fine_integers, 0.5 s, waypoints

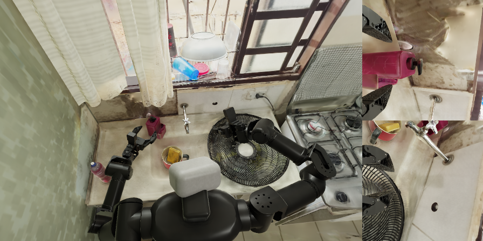R 519 -196 192, 64 28 -71, 41 -91 0, 41. L 593 215 115, 88 -43 -21, -44 -90 0, 92. Camera -116 37 1213, 56 -2 -83, -7 -100 -2
51893,-19552,19203,-27113,-5740,-11092,4149,59257,21472,11532,21906,-5153,17629,9224

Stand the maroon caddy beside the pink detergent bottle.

51901,-19558,19232,-27123,-5737,-11103,4246,63132,19294,10723,21750,-5139,17645,5240
